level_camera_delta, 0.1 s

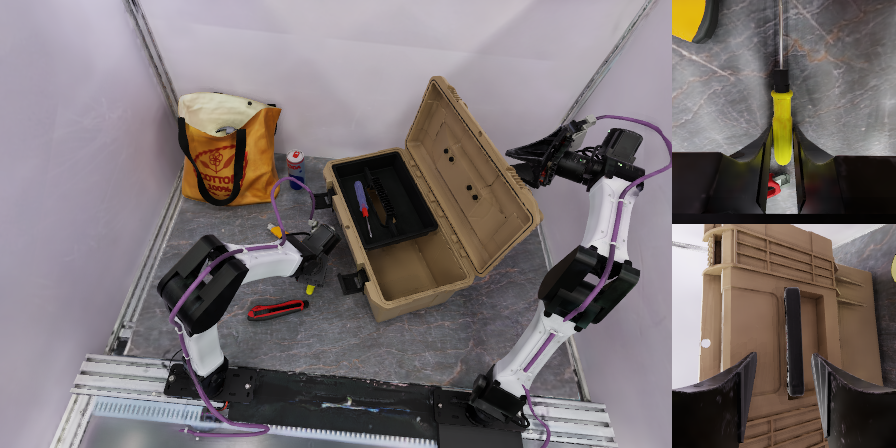R 420 623 591, -74 20 65, 31 95 6, 55. L -38 935 433, 9 91 40, 97 0 -23, 18. Camera 953, 2 84 55, 100 -3 0

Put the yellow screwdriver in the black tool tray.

R500500500500500500499 L499484501500501500482
